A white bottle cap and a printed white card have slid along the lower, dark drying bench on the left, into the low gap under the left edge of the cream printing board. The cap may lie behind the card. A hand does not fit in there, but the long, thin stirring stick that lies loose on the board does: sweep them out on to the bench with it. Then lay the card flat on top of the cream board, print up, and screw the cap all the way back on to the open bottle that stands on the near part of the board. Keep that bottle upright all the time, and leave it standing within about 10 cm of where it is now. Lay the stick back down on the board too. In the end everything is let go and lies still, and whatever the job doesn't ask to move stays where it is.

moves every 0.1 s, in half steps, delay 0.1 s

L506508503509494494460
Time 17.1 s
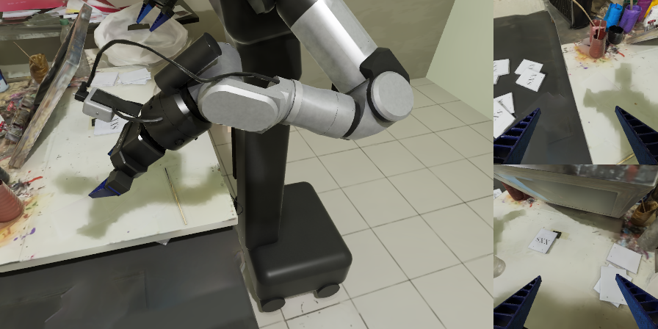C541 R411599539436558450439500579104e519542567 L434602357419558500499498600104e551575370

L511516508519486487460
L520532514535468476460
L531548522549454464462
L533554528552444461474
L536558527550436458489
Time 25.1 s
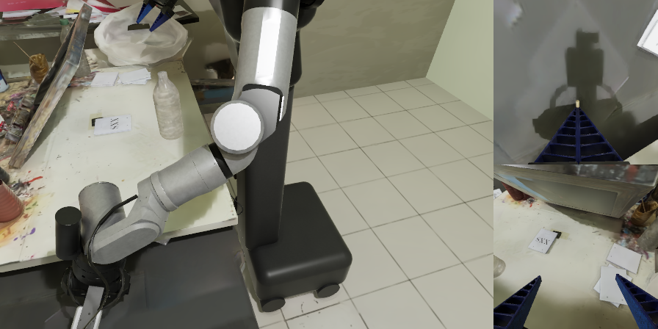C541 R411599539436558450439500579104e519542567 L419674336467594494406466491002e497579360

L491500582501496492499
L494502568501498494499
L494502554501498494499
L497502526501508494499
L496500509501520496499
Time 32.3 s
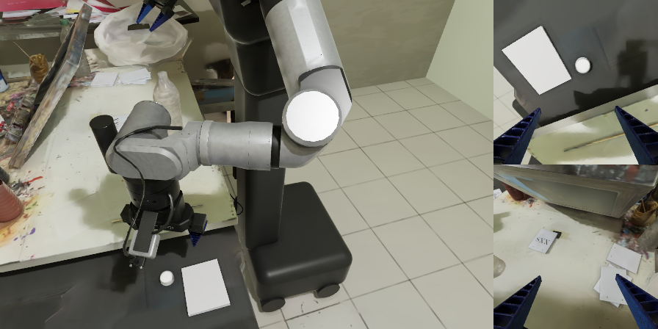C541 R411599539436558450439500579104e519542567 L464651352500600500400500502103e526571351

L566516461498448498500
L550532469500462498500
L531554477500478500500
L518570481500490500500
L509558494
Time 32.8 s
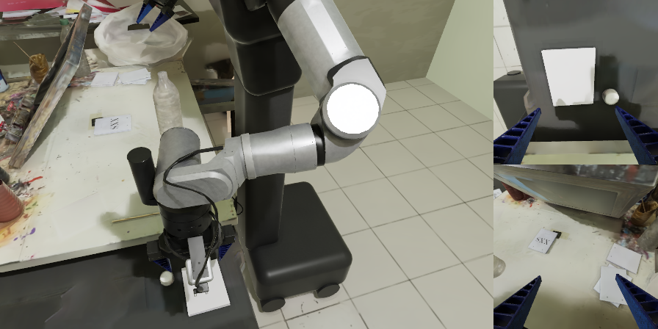C541 R411599539436558450439500579104e519542567 L475661344500600500404500472103e537571354

L503538492
L499516496
L502504500
hold
hold
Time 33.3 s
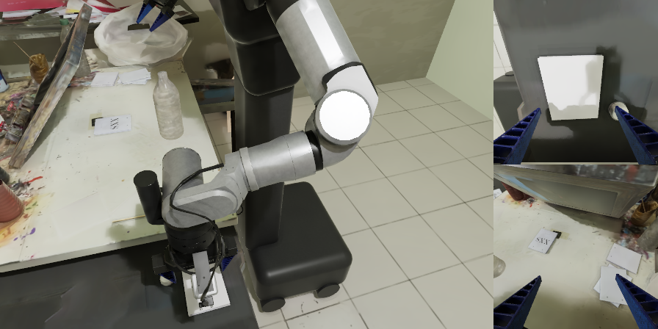C541 R411599539436558450439500579104e519542567 L475666343500600500404500472103e535574356

L504508499
L507516497
L513526496
L515534497
L511532498
L504526501
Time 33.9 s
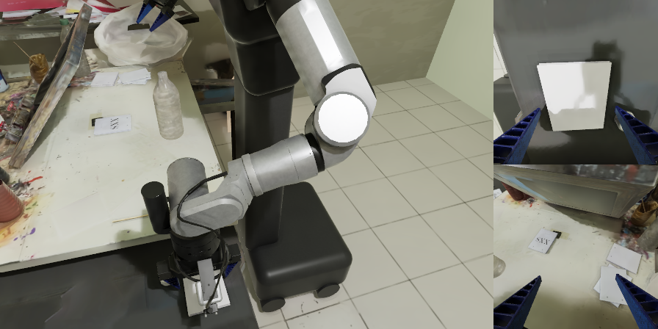C541 R411599539436558450439500579104e519542567 L477672343500600500404500472103e535575358

L498516500
L500510500
L500504500
hold
L500502500500500500473
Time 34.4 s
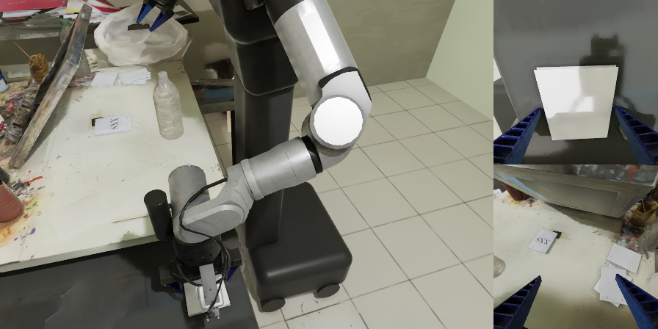C541 R411599539436558450439500579104e519542567 L477675343500600500404500472103e534576358

L500502500500500500473
L498498500500500500485
L498498500500500500491
L500500500500500500491
L500500500500500500491
L500488500
L500478500
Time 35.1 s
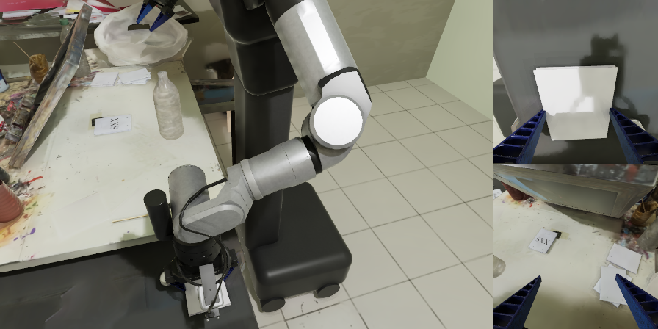C541 R411599539436558450439500579104e519542567 L477674343500600500404500472085e535576358

L499458496494500499490
L495440495488500498490
L483426493473502493490
L475420493459502489490
L465420502455504488490
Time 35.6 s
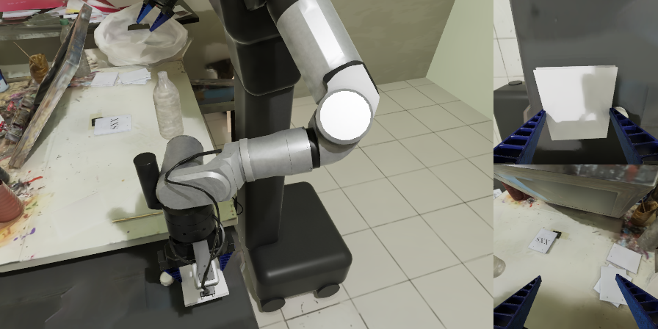C541 R411599539436558450439500579104e519542567 L475659341507598481405501470085e534574356

L465422500455504488490
L473444501469504492490
L481464505480502496490
L494484501491500496490
L495496503e490490488
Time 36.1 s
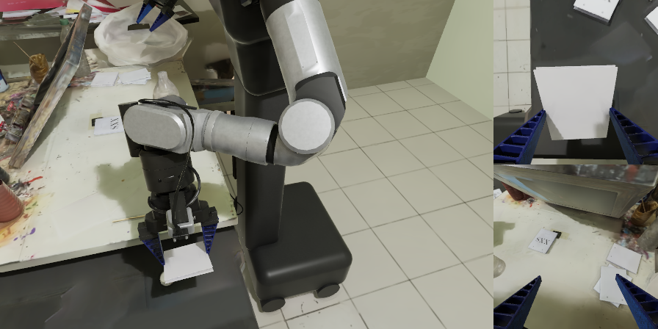C541 R411599539436558450439500579104e519542567 L470646341513589456404500471085e525576355

Le498488487
L499498496
hold
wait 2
R504496491497498495500 L496492511508506499490
R508492481494494491500 L492484523516512501490
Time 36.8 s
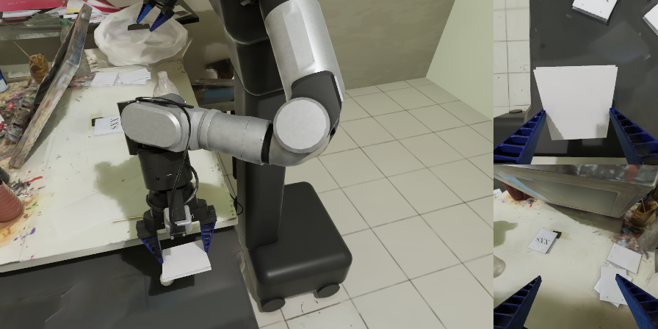C541 R411598539437559449438502579104e518542568 L470646342513590459404502473085e523573352

R518482459486486479500 L480462545530524501490
R527474440479482472500e457496523 L474448566544536502490e496442453
R529466430476478467500e447500525 L462434574549542509490e499428447
R528462424472476466500 L461428580553548512490
R528462424472476466500 L460428586554548518490
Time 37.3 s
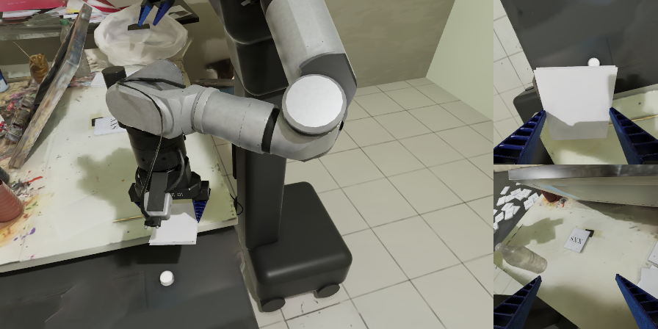C541 R418591522464559428431535563104e507539573 L463632362502600497401502510085e524563345

R532466425472476464500 L461428582551546521490
R532466423470476466500 L463430583550546527490e506472487
R532464423470476466500 L462430585549544531490e504482491
R532466425470478466500 L468432584545542533490
R532468425469478468500 L465430589544540538490
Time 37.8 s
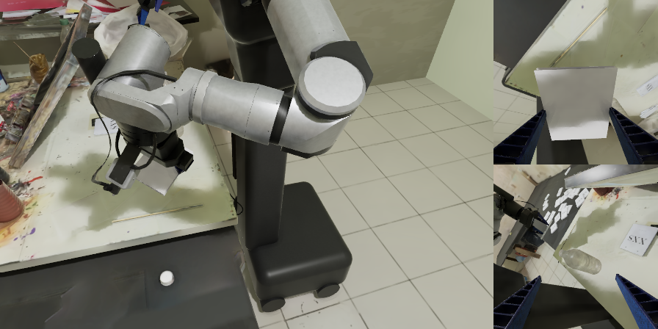C541 R427581501498541409437571533104e489538577 L454613386487588546418464545085e525561344

R530474424472480473500 L467430594543538544490
R528476426476482475500 L471430594540536546490
R528482426480486478500 L475430595538532550490
R526486425483488483500 L474430597535530551490
R526488425484490487500 L478430600533526553490
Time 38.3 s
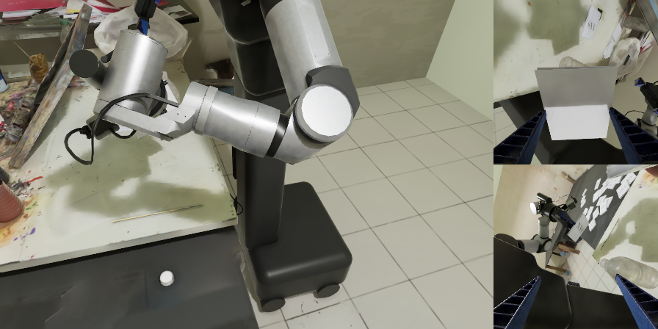C541 R435576482519519404452587508104e475545576 L446595411476556580462419545085e523573352

R523490427486492489500 L479430602532524557490
R525492427486492489500 L483430603532520559490
R526492425488492490500 L484430601532516559490
R523492431488492490500 L485434593531510554490
R522492437487492492500 L486438587528506550490
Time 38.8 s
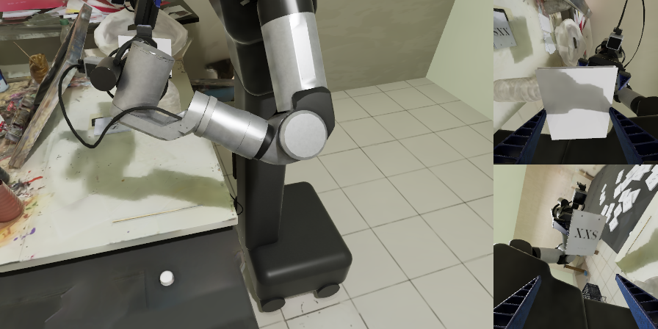C541 R441574463526505404461592494104e469555571 L441576437471515594518404521085e520586367

R516494456493496495500 L491458561518504534490
R511494474494496497500 L495474538513502521490
R504498487 L497488518506500511490
R501500496 L499498506
hold
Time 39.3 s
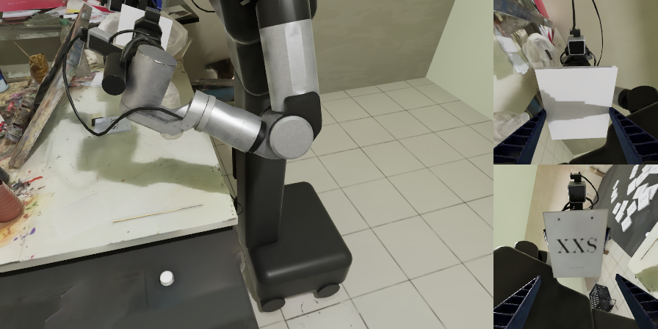C541 R443573456529500404464593489104e466561567 L440570446471500596536408511085e518592377

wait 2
R501500492
R505500485
R512498470
R515496460
R514496466
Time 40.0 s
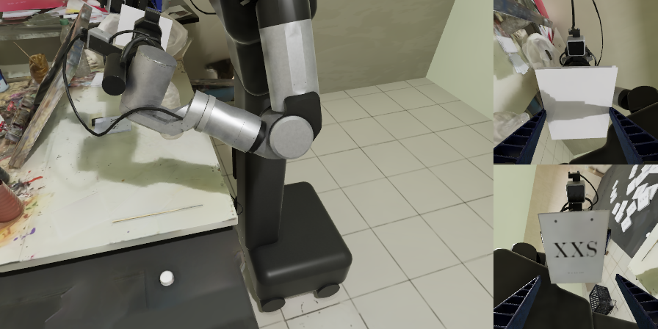C541 R444573451529500404464593489104e465562566 L440570446471500596536407511085e518592377

R511496474
R508498481
R506498487
R503498492
R501498496
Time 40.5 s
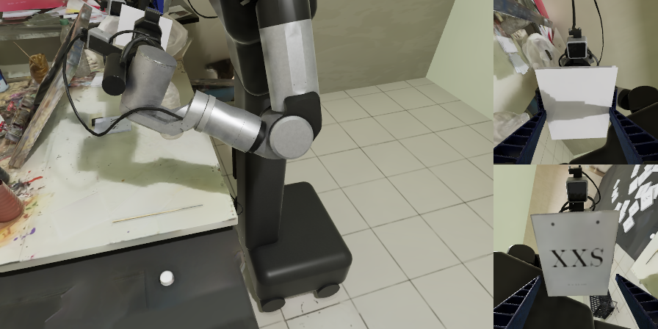C541 R446573447529500404464593489104e463564564 L440570446471500596536407511085e518592377

R500498498500500500473
R500500498500500500473
R502500498500500500485
R502500500500500500493
R502500500500500500493
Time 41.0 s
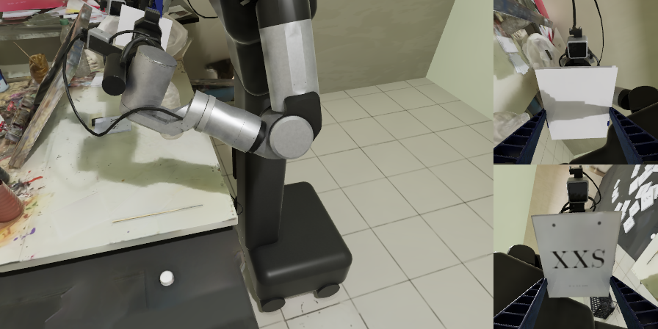C541 R446573447529500404464593489085e463564564 L440570446471500596536407511085e518592377

R500500500500500500493
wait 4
L500500500500500500519
L500500500500500500519
L500500500500500500513
hold
hold
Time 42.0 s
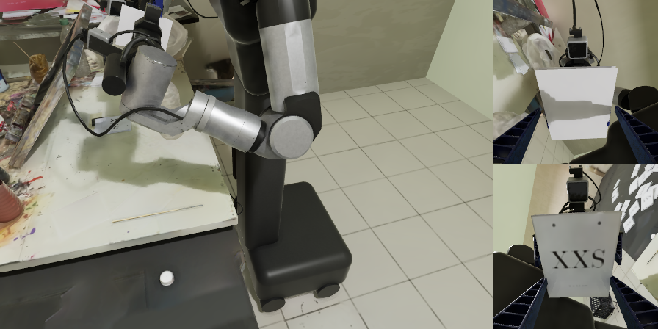C541 R446573447529500404464593489085e463564564 L440570446471500596536407511103e519592377

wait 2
L506500481
L513500462
R498500512 L515522428488500490460
R495500526 L520540404479498482460
R486504554 L518560389466496474461
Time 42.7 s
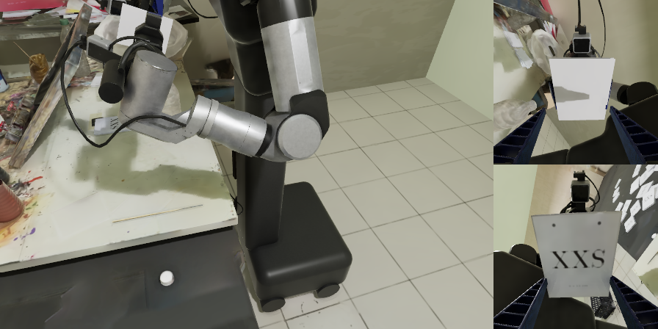C541 R446572449530499404465593488085e464562565 L443574433472508596531406517070e521587369

R480504578504502501490 L517578385456494463480
R473518593513502504490 L515582383452492463492
R474530599519502506490 L517580385452490465500
R473544603531502510490 L517582387454488465500
R475556605541502511490 L517584387453488467500
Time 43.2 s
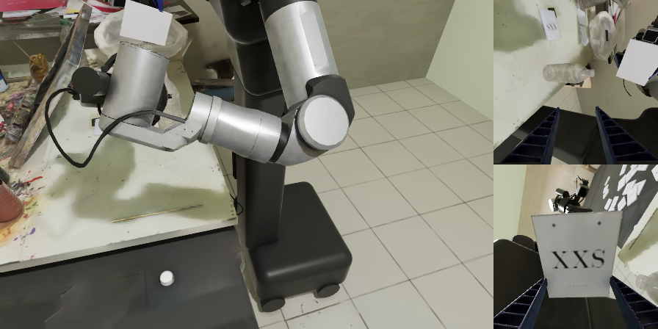C541 R441576470529510405461592498085e469553572 L448593407475551582500415553050e524574353

R475558605544500514490 L516588391453486467500e502436454
R475560605545500512490 L515590395455484469500e499440459
R476564599545502512490 L514596399454482471500
R479568592544502514490 L514598403454482473500
R482574578546500515490 L513598405456482476500
